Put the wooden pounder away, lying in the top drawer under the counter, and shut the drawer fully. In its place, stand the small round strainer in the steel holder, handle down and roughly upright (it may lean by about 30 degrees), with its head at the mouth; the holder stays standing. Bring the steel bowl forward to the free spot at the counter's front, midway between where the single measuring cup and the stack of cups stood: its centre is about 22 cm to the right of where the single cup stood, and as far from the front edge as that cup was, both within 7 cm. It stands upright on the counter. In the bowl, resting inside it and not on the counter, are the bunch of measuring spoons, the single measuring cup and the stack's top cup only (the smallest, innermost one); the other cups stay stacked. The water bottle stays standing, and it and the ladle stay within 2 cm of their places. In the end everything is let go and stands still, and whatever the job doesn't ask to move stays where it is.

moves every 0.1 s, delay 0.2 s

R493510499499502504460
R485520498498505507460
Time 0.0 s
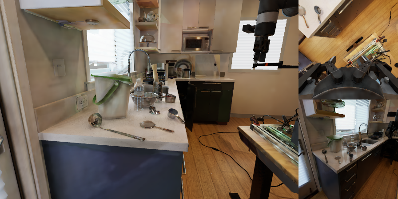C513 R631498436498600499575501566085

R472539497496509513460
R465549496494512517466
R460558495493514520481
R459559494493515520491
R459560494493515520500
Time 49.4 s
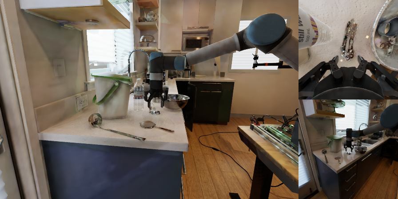C513 R513564471500600500596500529068

R501514500
R501513500
R500513500
R500508500
R501505500
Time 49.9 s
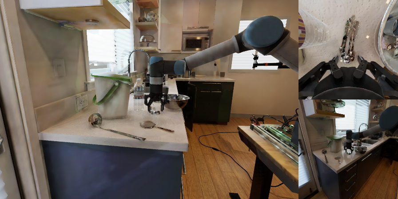C513 R513570471500600500596500529068

hold
hold
hold
hold
R500499500500501500460
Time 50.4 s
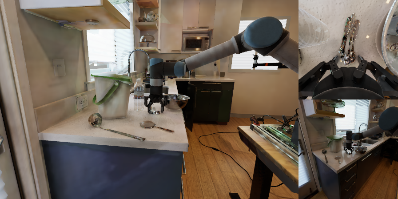C513 R513571471500600500596500529068

R500497500500501500460
R500498500500501500460
R500498501500500500460
R499498501500500500460
R499498500500500500460
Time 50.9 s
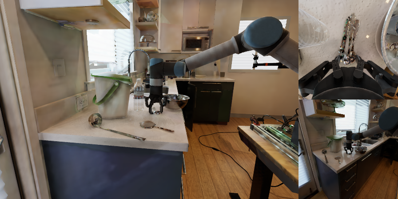C513 R513571471500600499596500528054

R499498500
hold
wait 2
R500487500
R500475500
R502457501501499500490
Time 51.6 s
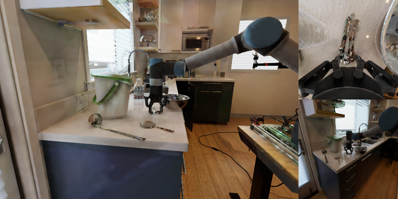C513 R513570471500600499596500528054

R504447503501498501490
R515440510504493502490
R524439516505490503490
R542461526509483504490
R553482533511480504490
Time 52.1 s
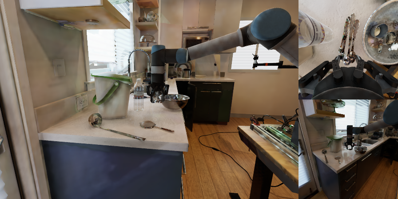C513 R518549473499600503594500535054

R562500537513476505490
R561500537512477505490
R555509533511479505490
R549516530510482504490
R531526519507488502490
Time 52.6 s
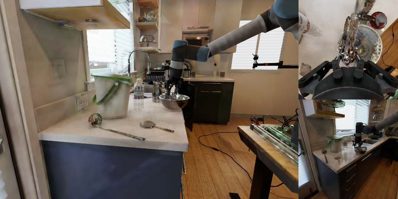C513 R543546488488598518577497564054

R518530511504493501490
R505528504
R503524502
R501513501
R501507500
